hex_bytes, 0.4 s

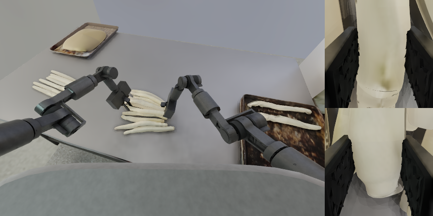R 12 774 522, -25 97 8, 20 -3 98, 27. L -242 784 584, 27 96 -2, -39 9 -92, 26. Base. Camera 808, -1 81 59, 100 1 0

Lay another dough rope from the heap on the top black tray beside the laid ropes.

81F7EE7638097EE7F7BE08358087687E27F77FEC03800800800
